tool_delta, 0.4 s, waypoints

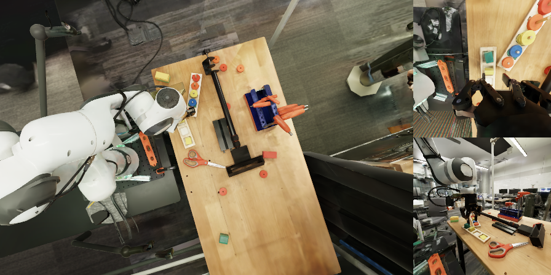R -121 1002 152, -1 100 -2, 95 1 31, 48. Camera 1072, 0 100 6, 100 1 0

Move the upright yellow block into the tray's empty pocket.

R497493539499502499501
